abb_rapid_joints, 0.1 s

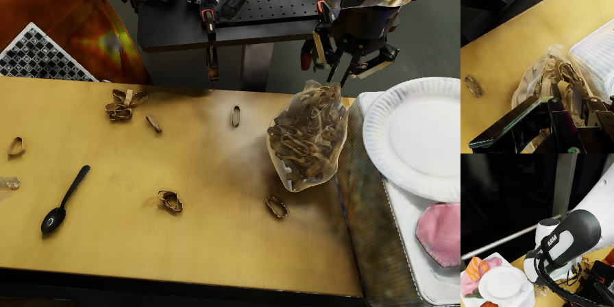R joints 51 32 -34 -131 42 154 17, 500 107 184, 1 1 -100, 58 82 1, 20. Camera 853 -121 596, -46 4 -89, 8 100 1
MoveAbsJ [50.6,31.9,-33.7,-131.5,42.5,154.4,17.2], vmax, fine, tool0;
g_MoveTo 19.6;

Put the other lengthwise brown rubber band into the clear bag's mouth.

MoveAbsJ [60.3,19.1,-47.2,-141.4,30.2,152.0,23.1], vmax, fine, tool0;
g_MoveTo 19.4;
